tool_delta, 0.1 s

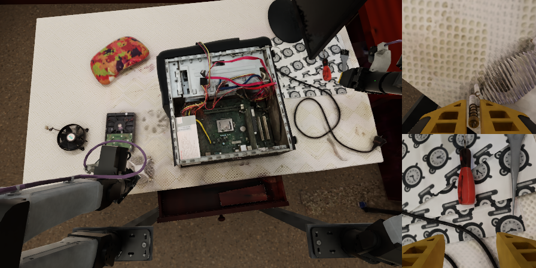R 499 609 340, -13 83 54, 98 20 -8, 39. L -239 669 5, -13 99 9, 64 2 77, 7. Camera 706, 0 97 24, 100 0 0

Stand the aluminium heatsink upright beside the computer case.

R500500500500500500501 L500500500500500500493
